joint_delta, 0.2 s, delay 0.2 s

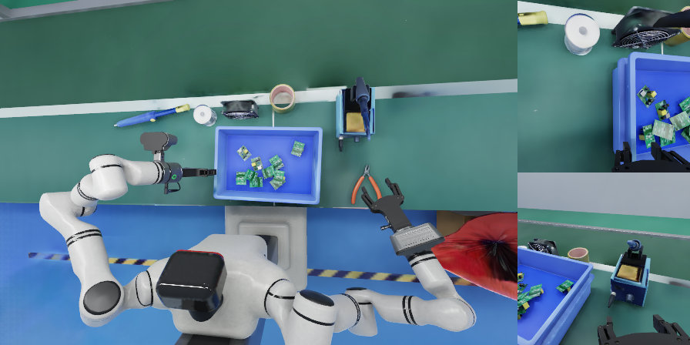R joints -18 102 -20 -99 -93 -109 119, 230 -427 181, 75 29 -60, 36 -93 0, 62. L joints -53 -80 105 105 94 98 -244, 279 90 165, 0 -32 -95, -6 -95 32, 35. Camera 294 -203 933, -2 16 -99, -1 -99 -16

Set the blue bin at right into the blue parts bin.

L500500502501500503498501
